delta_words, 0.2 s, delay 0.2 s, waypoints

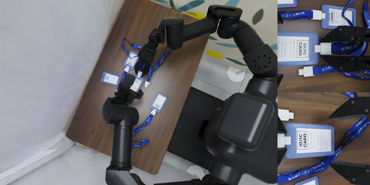R 5 1022 220, -24 82 -51, -91 0 43, 24. L -38 1005 129, 15 93 35, 91 1 -42, 82. Camera 1110, 0 99 10, 100 0 0

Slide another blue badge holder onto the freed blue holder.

R right 0 tipaway 1 close 24 L right 6 down 32 away 10 tipaway 0 close 40
